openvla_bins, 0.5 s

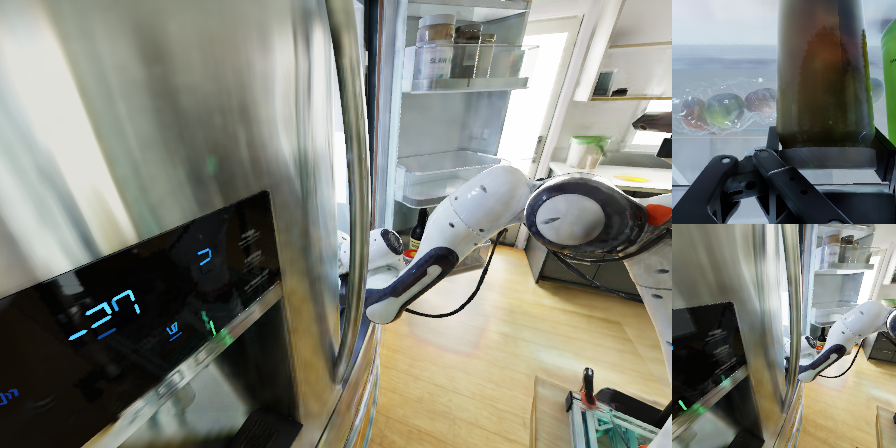R -120 163 814, -74 35 57, -43 40 -81, 63. Camera 607, -3 -90 -43

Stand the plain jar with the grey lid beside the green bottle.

128 129 127 128 128 128 65
